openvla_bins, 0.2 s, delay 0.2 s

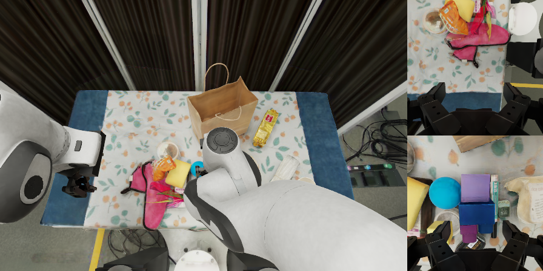R 43 136 779, 1 39 92, 99 -12 4, 75. L -283 94 574, 3 40 92, 0 92 -40, 85. Camera 873, -1 -39 -92

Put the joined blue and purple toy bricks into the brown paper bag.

128 130 133 128 128 128 225 128 128 128 128 128 128 255
